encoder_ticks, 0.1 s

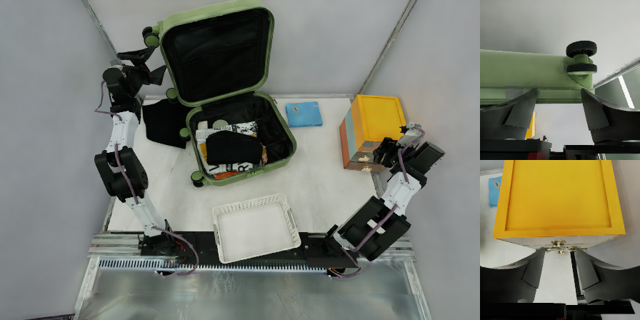R joints -48 74 52 -13 -35 -21, 310 -506 183, 88 -9 -46, -11 -99 -2, 56. L joints 14 110 97 22 32 -100, 572 326 404, 94 -30 12, -9 14 99, 81. Camera -161 2 956, 49 3 -87, 1 -100 -3
1504,2888,2642,1905,1647,1814,56,2207,3299,3150,2293,2407,914,81

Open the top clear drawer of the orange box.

1510,2890,2652,1916,1645,1817,57,2229,3191,3044,2350,2445,956,82
